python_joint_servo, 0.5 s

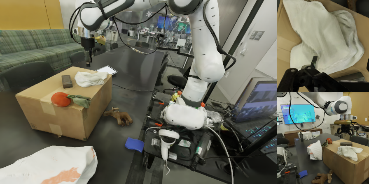R joints 2 26 1 -94 -1 121 -25, 676 42 386, 0 0 -100, -48 88 0, 88. Camera 205 647 678, 16 -83 -53, -95 -28 16
arm.servo_j([0.043, 0.453, 0.023, -1.637, -0.022, 2.110, -0.436])
arm.gripper.move(0.088)

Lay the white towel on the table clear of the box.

arm.servo_j([0.040, 0.481, 0.022, -1.629, -0.023, 2.129, -0.435])
arm.gripper.move(0.060)
